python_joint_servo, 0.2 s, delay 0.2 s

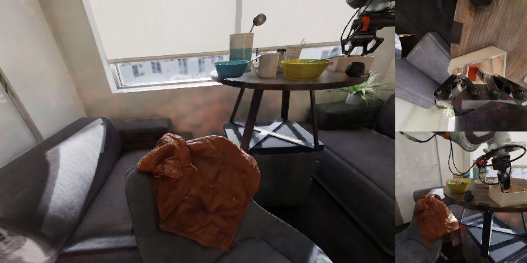R joints -24 27 -23 -85 7 122 18, 532 -511 44, 8 -18 -98, 90 44 0, 39. Camera 177 522 148, 78 -41 -47, -49 -87 -6
arm.servo_j([-0.422, 0.477, -0.402, -1.487, 0.123, 2.136, 0.311])
arm.gripper.move(0.039)

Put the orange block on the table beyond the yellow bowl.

arm.servo_j([-0.439, 0.521, -0.389, -1.464, 0.144, 2.165, 0.283])
